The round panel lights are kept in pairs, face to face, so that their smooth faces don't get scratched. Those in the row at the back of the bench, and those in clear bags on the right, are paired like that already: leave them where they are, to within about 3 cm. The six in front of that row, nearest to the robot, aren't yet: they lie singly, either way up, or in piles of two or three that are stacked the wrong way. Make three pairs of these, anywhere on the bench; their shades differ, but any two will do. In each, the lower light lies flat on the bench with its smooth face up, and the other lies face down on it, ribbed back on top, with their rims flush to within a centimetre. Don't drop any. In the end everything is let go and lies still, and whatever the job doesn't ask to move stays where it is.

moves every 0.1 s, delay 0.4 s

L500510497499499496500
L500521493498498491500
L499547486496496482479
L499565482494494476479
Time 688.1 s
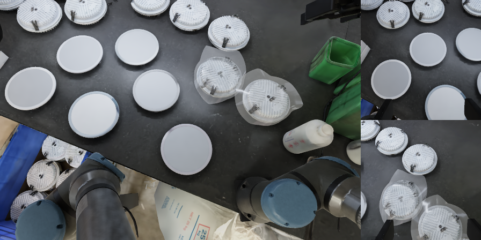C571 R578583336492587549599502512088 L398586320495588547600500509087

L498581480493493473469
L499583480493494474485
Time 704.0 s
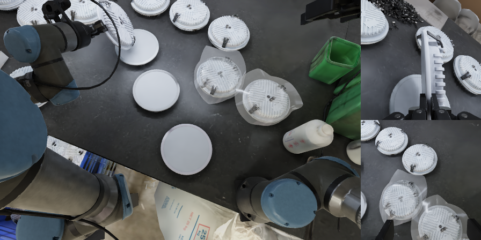C571 R578583336492587549599502512088 L439645383531559574581443512008

L508501503495495490492
L503499502498498496492
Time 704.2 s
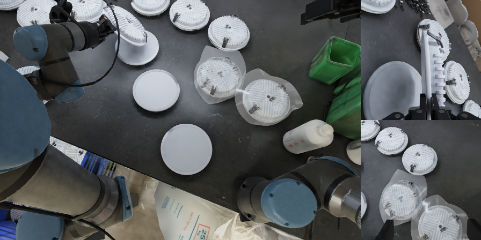C571 R578583336492587549599502512087 L447647385537559572550422537008

hold
hold
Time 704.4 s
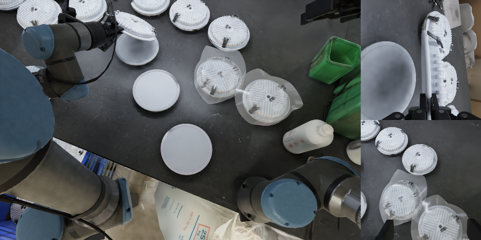C571 R578583336492587549599502512087 L451648385540558571535419546008

hold
hold
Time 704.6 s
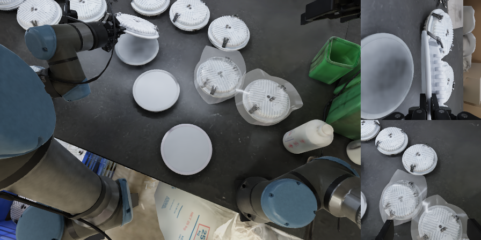C571 R578583336492587549599502512088 L452648386541558571529418550008

L500503501
L500508500
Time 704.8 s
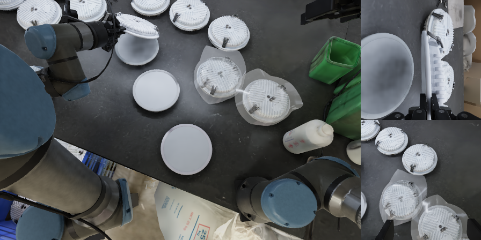C571 R578583336492587549599502512087 L452648386541558571529418550008

L499521498
L498530495498500501492
L494537490496500502492
L491537486494500504492
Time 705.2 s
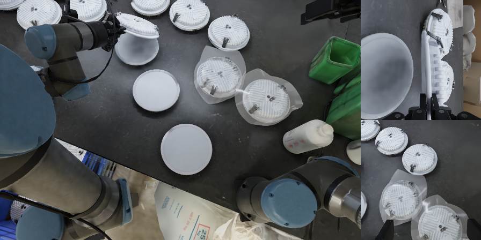C571 R578583336492587549599502512087 L452649386541557571529418550008

L489540483493499504492
L490541483492499504492
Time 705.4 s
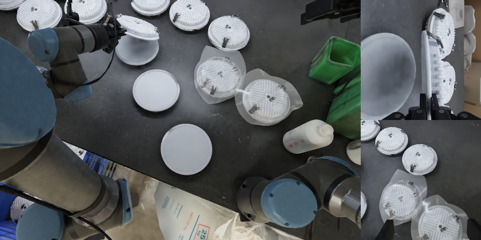C571 R578583336492587549599502512087 L452654385541558571529418550008

L492538486492499504490
L493535489493500504490
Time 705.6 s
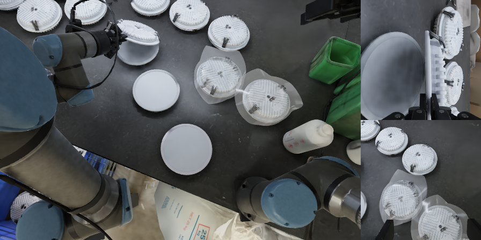C571 R578583336492587549599502512087 L451660383540561569531420552009

L496528493495500503489
L497524494496500502490
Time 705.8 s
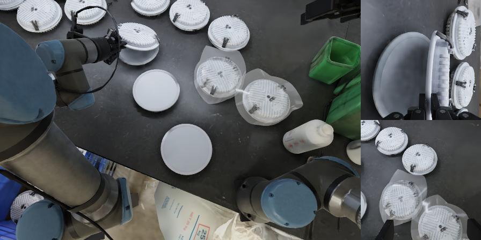C571 R578583336492587549599502512087 L449667380538565566532424556010

L498515497
L499511498
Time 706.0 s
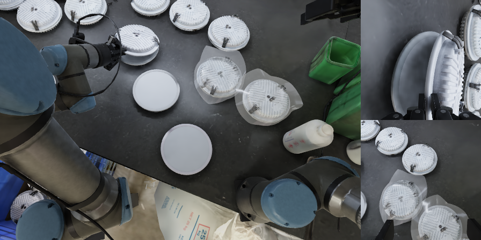C571 R578583336492587549599502512087 L448673378536568563534427559011

L500505499
L500503499
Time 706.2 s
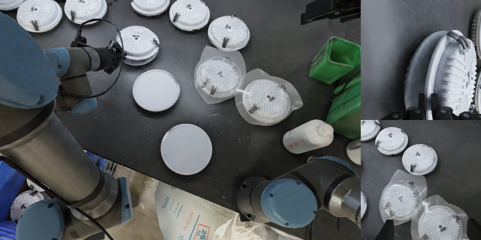C571 R578583336492587549599502512087 L447677377535570562535429561011

L500502499
L500502499
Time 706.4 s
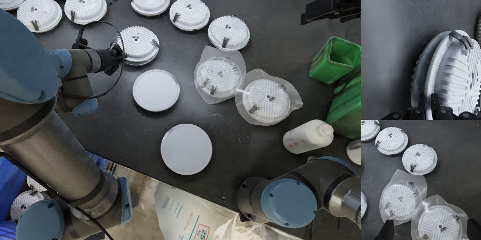C571 R578583336492587549599502512087 L447679377535571561535429561011

hold
hold
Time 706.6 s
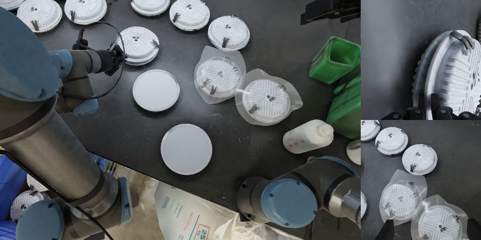C571 R578583336492587549599502512087 L447679377535571561535429561011

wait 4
L500500499
L500499499
L498499496500500500514
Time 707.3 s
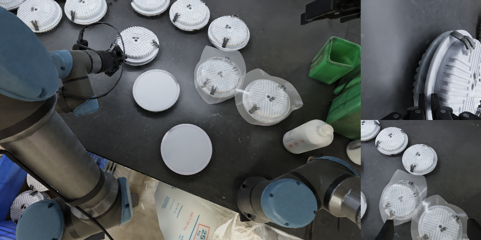C571 R578583336492587549599502512087 L447680377535571561535430562011

L496498495501500500513
L493490490501500500513
L492481488
L495469476500507499500
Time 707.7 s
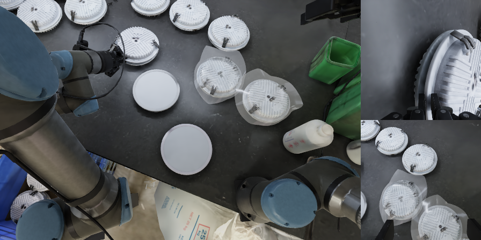C571 R578583336492587549599502512087 L447680377535571561535430562011

L500463468500515499500
L508470450501529500508
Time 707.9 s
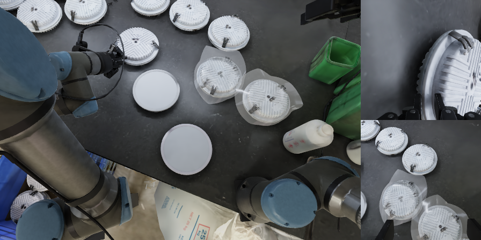C571 R578583336492587549599502512087 L446680375535571561536430562024

L513483439501538500508
L516501431501544500512
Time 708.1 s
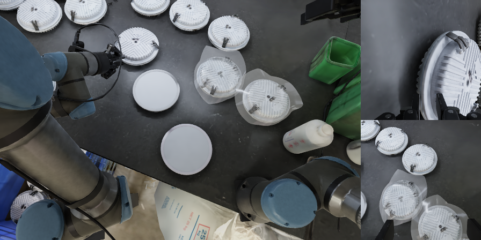C571 R578583336492587549599502512087 L445675371536571560536430561024

L516509432501544500505
L512514449501533500506
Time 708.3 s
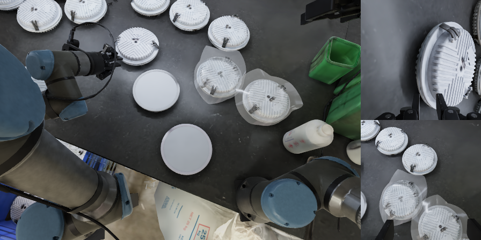C571 R578583336492587549599502512087 L446669364545571554545430555024

L507512466501523500500
L502506487500510500500
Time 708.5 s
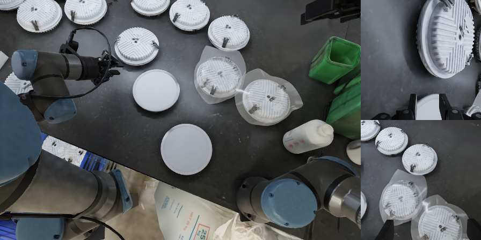C571 R578583336492587549599502512087 L449668350558571539558430541032

L500502495501504500500
hold
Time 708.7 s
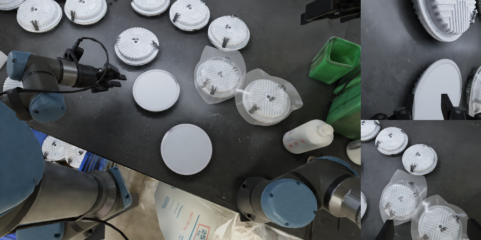C571 R578583336492587549599502512087 L452671339567571524567429524037

hold
hold
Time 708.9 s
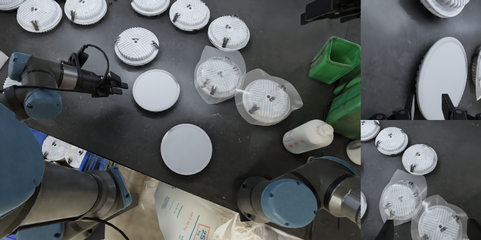C571 R578583336492587549599502512087 L453673336568571519568429520038

hold
hold
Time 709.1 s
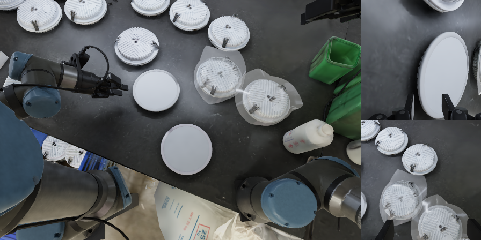C571 R578583336492587549599502512087 L453673335568571518568429518038

L504504502
L508509503
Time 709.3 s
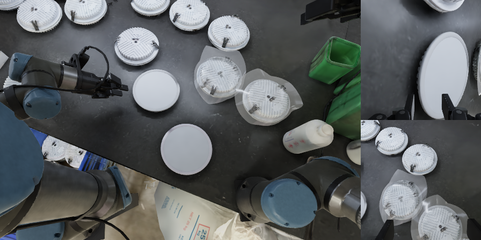C571 R578583336492587549599502512087 L453673335568571518568429518038

L518519504
L525526505
L525526504
L520521503
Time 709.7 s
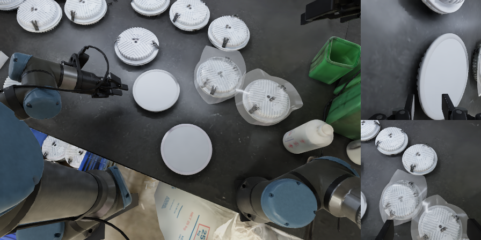C571 R578583336492587549599502512087 L454674336568571519568429518038

L512512502
L508507501
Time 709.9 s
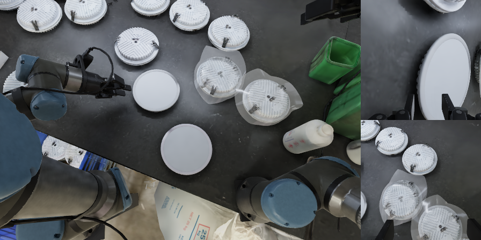C571 R578583336492587549599502512087 L457678337568571519568429518038

L503502500499500500462
L501501499499501500462
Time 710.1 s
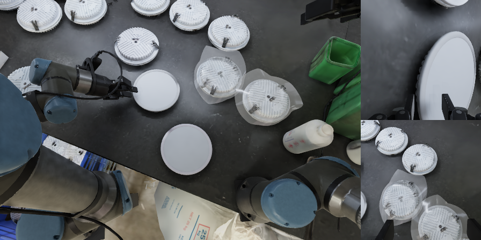C571 R578583336492587549599502512087 L460681338568571519568429518038

L501501499500501500463
L501501499500501500479
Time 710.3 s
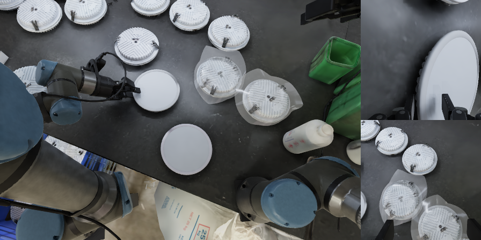C571 R578583336492587549599502512087 L463684338568571519568429518038

L500501499500500500479
L500501499499500500479
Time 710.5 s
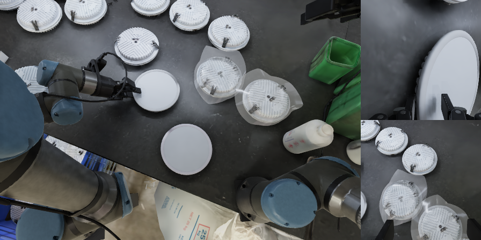C571 R578583336492587549599502512087 L463684338568571518568429519021

hold
hold
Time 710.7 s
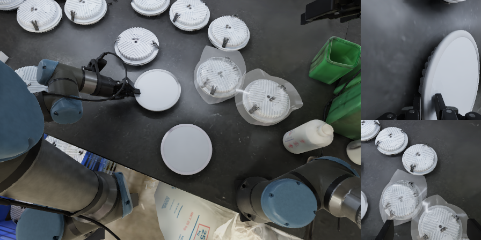C571 R578583336492587549599502512087 L463684338568571518568429518021

hold
hold
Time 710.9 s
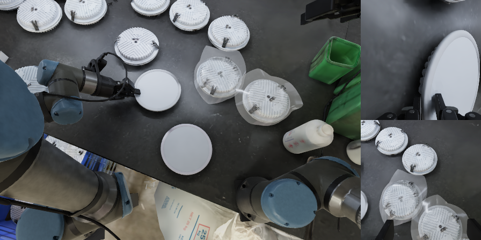C571 R578583336492587549599502512087 L463684338568571518568429518021

hold
hold
